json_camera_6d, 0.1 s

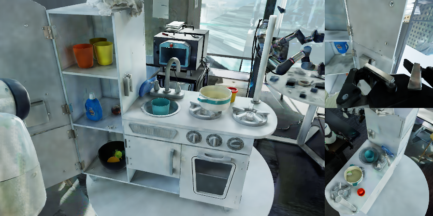R -584 167 904, 9 -64 76, -99 -2 10, 88. Camera 486, 0 -87 -49
{"arm": {"position": [-0.584, 0.167, 0.904], "rotation": [0.054, 0.766, 0.641, -0.995, -0.016, 0.102], "gripper": 0.088}}

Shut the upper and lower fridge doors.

{"arm": {"position": [-0.583, 0.167, 0.903], "rotation": [0.057, 0.766, 0.640, -0.995, -0.012, 0.102], "gripper": 0.087}}
